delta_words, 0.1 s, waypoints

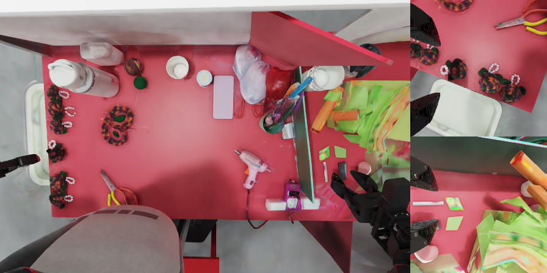R 389 733 -185, -5 92 39, 99 0 12, 48. L -577 702 -152, 5 100 -2, -94 4 -33, 78. Camera 848, -4 99 -10, 100 4 0

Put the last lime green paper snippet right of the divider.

R right 7 up 57 near 13 tipright 1 open 1 L tipaway 0 open 1
